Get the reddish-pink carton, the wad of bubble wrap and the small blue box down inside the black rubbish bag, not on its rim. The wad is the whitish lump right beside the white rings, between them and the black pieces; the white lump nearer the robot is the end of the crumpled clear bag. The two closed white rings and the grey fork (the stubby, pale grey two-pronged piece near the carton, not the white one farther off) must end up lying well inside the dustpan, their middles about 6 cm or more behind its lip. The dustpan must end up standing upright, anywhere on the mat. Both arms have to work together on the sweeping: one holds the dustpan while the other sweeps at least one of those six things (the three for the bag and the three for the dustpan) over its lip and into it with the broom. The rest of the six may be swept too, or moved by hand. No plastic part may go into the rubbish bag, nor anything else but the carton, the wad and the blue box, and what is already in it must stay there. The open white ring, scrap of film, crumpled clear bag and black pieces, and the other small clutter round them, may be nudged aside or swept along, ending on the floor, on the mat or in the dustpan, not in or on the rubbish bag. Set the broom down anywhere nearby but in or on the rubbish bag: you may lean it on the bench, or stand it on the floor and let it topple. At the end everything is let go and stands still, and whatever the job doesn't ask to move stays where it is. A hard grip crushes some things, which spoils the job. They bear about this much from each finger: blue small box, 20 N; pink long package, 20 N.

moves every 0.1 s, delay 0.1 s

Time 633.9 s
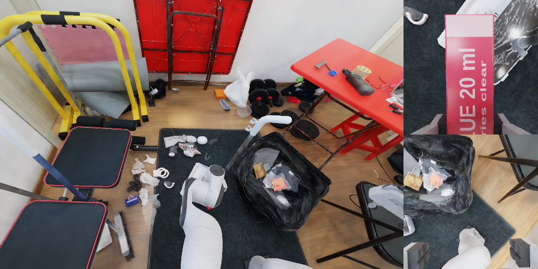C554 R682629271500600500577500436079e633640190 L548739310499599488595504530029e516634215

L578474469500473502500
L581478479500473502500
L583480488499473502500
L586483495497472501500
L588486501496470500500
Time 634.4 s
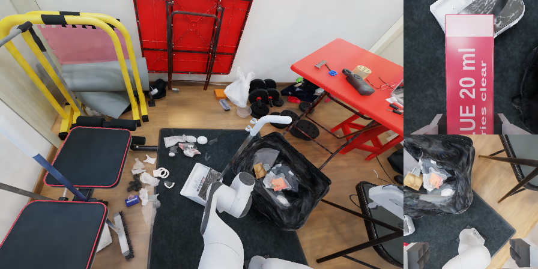C554 R682629271500600500577500436079e633640190 L580728300503599490582503557029e520633211

L589490508495469499500
L589492512494468499500
L590494515493467498500
L590495518493466498500
L590496521493466497500
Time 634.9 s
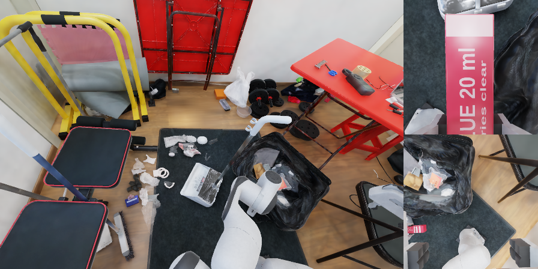C554 R682629271500600500577500436079e633640190 L613722302512599489557503582029e528638224

L590497524493465497500
L590498527494465496500
L590499530496464496500
L591500532497464495500
L592501532498464495500
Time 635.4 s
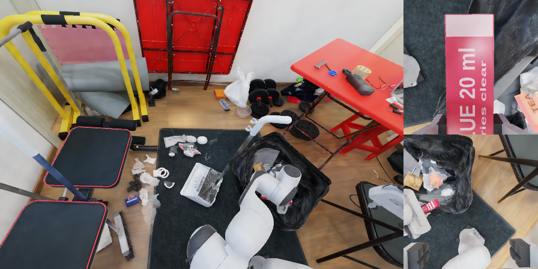C554 R682629271500600500577500436079e633640190 L646720308525596488519507598029e541649240

L588512530499466496500
L583522529500469496500
L568538524501475497500
L555550520502481498500
L539557516502487499500
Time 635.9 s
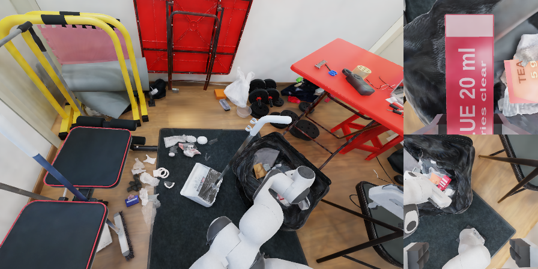C554 R682629271500600500577500436079e633640190 L674726316534594495485511598029e558667249

L528559512502491500500
L519549509503494500500
L514539507503495501500
L510521505503496501500
L507506504504496501500
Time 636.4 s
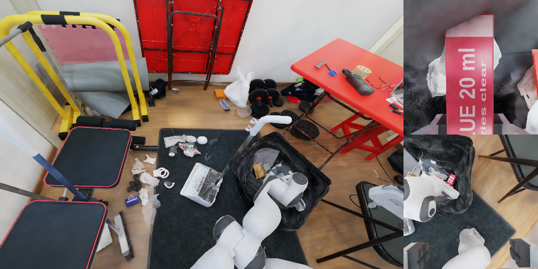C554 R682629271500600500577500436079e633640190 L682748318535593496478512597029e566681252

L505498504504497501500
L504495503504497501500
L503496502503497501517
L503497501503497502517
L503498500503497502509
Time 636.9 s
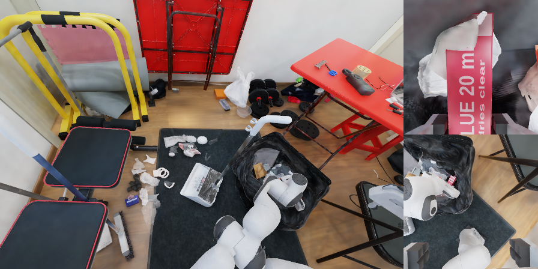C554 R682629271500600500577500436079e633640190 L683748319536593498477511597042e567683253

L502499500
hold
hold
L499501502
L499501501
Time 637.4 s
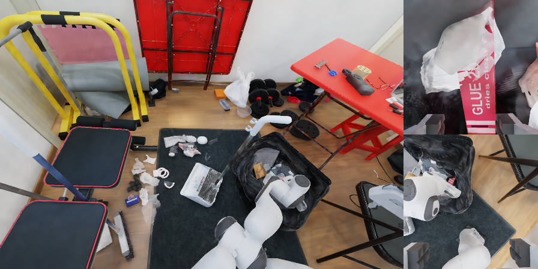C554 R682629271500600500577500436079e633640190 L684748319534594501475508596047e568683252

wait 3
L498489500
L496477500
L490455499
L484436497
L464425491499498504500
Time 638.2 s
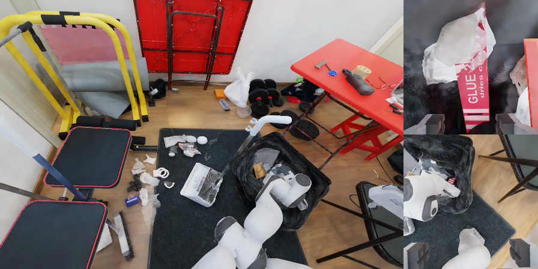C554 R682629271500600500577500436079e633640190 L684743320536593503474507596047e567681251

L446422485499496506500
L423442476500493510531
L405464469501490514531
L391486464501488516519
L383499461502487517500
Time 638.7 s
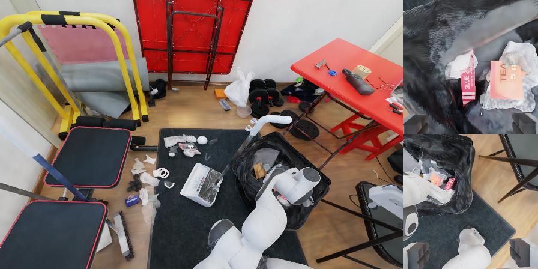C554 R682629271500600500577500436079e633640190 L669719319530595508467503594078e556662244

L380505460502487515500
L380507460502488514500
L381507462502489512500
L382507464502490510500
L383508466502492508500
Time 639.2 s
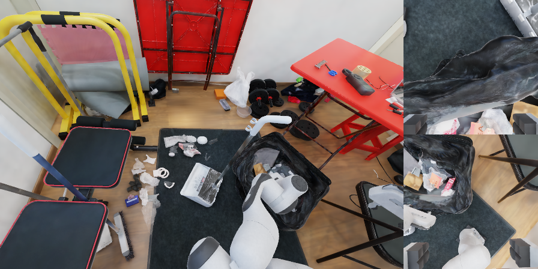C554 R682629271500600500577500436079e633640190 L633719311511599513454494588078e538642229

L385509468502493507500
L386511471502495505500
L388513473501497503500
L389515476501501501500
L390517479501504499500
